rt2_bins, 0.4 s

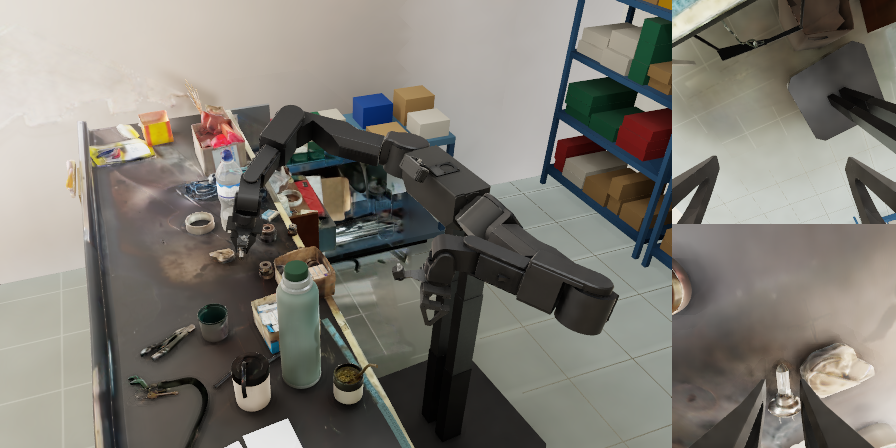R 634 -233 42, 16 -7 -98, 90 -39 18, 25. L 333 295 126, 11 -7 -99, -52 -85 0, 99. Base. Camera 1031 1238 1156, -36 -74 -56, -90 43 0

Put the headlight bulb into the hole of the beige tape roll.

0 127 125 119 128 127 129 191 128 128 128 128 128 128 2 128 128 128
